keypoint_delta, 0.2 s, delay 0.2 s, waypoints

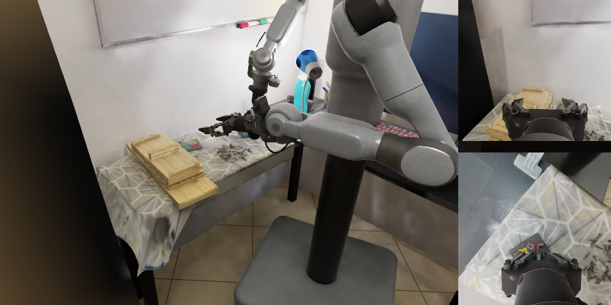R 105 652 1308, -10 99 2, -27 0 -96, 10. L -64 471 977, -76 29 58, 60 -3 80, 89. Camera 682, 0 51 86, 100 0 0

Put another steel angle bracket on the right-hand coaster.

R489475489499500496502500504
